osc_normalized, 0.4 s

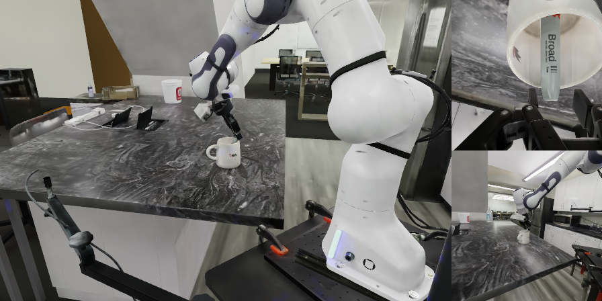R 627 -165 124, -17 -41 -89, 93 -37 0, 41. Camera -264 569 524, 74 -56 -38, -60 -80 0

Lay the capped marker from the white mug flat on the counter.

[0.000, 0.000, -0.002, -0.007, -0.002, 0.001, 0.08]
